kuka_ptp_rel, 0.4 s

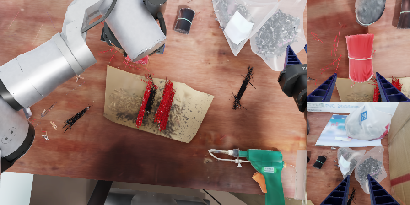R joints -10 -12 -5 -138 -16 86 -88, 437 -224 227, 80 12 -59, 15 -99 0, 33. L joints -62 30 -50 -74 52 86 45, 445 99 71, 15 -1 -99, -10 -99 -1, 71. Camera 237 55 867, 10 -2 -99, 11 -99 3

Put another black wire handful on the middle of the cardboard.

R: PTP_REL {A1 -5.14, A2 2.24, A3 10.32, A4 7.89, A5 13.32, A6 11.58, A7 15.40}
R: GRIP(32.4)
L: PTP_REL {A1 9.89, A2 14.81, A3 -0.74, A4 -23.99, A5 5.93, A6 4.38, A7 9.73}
L: GRIP(71.5)
